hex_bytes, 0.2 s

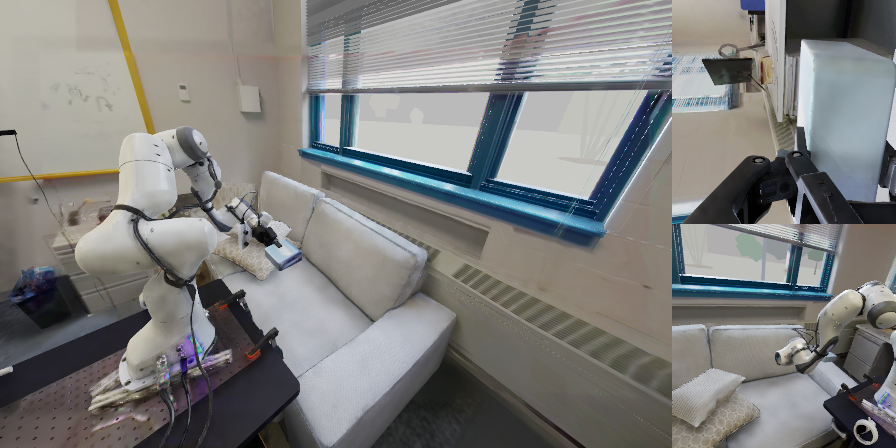R -225 546 832, 71 16 -68, -11 99 13, 43. Camera 1000, 2 44 90, 100 -4 0

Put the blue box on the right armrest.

74F8379467E87D77E8F96
